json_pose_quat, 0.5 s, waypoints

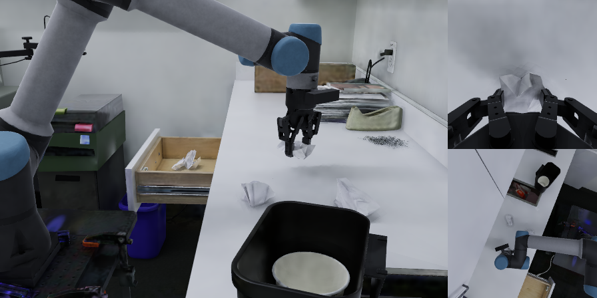R 608 292 58, -1 0 -100, -78 -63 1, 49. Camera 437 -780 409, -1 95 -31, 100 1 0
{"arm": {"position": [0.608, 0.292, 0.058], "rotation": [0.004, 0.902, -0.432, -0.005], "gripper": 0.049}}

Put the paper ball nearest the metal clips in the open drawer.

{"arm": {"position": [0.465, 0.437, 0.079], "rotation": [0.000, 0.973, -0.231, -0.001], "gripper": 0.009}}
